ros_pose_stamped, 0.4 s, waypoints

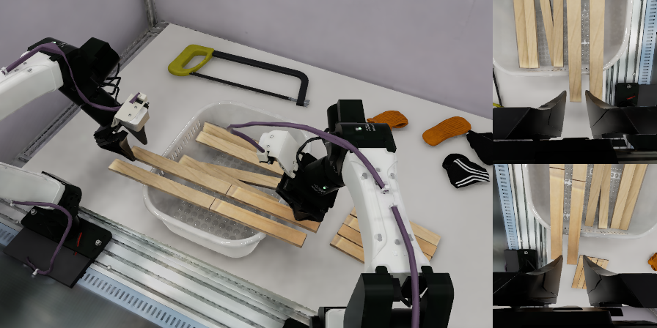R 179 -157 187, 1 56 -83, 99 9 8, 38. L 177 210 162, 10 -67 -73, -99 -1 -13, 41. Camera -300 -279 904, 56 28 -78, 44 -90 0
right_pose: {position: {x: 0.1786, y: -0.1567, z: 0.1874}, orientation: {x: -0.636, y: -0.715, z: -0.222, w: 0.188}}
right_gripper: {position: 0.0383}
left_pose: {position: {x: 0.1769, y: 0.2097, z: 0.1620}, orientation: {x: 0.643, y: -0.673, z: 0.299, w: 0.209}}
left_gripper: {position: 0.0408}

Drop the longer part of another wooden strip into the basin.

right_pose: {position: {x: 0.1819, y: -0.0888, z: 0.1658}, orientation: {x: -0.672, y: -0.687, z: -0.214, w: 0.176}}
right_gripper: {position: 0.0376}
left_pose: {position: {x: 0.1773, y: 0.2096, z: 0.1618}, orientation: {x: 0.643, y: -0.673, z: 0.299, w: 0.209}}
left_gripper: {position: 0.0406}
